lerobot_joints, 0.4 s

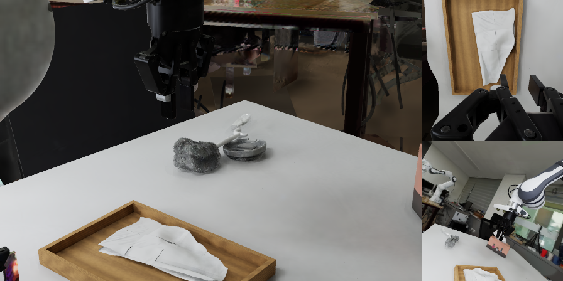R joints 35 6 -6 -139 2 146 107, 435 241 235, 0 0 -100, 98 18 0, 34. Camera -115 -493 578, 59 71 -40, 77 -64 0
{"j1.pos": 35.1, "j2.pos": 6.0, "j3.pos": -6.0, "j4.pos": -138.5, "j5.pos": 2.2, "j6.pos": 145.5, "j7.pos": 106.8, "grip.pos": 38}

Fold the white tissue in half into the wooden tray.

{"done": true}
